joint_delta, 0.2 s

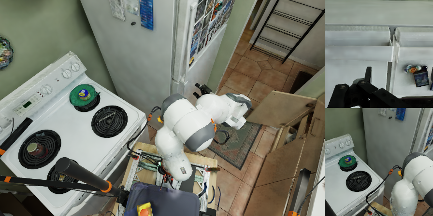R joints -50 -8 6 -150 82 82 -54, 436 -42 268, 54 84 -1, 0 1 100, 88. Camera -249 -5 1138, 50 12 -86, 24 -97 0

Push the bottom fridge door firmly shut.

R496524493523473477500499
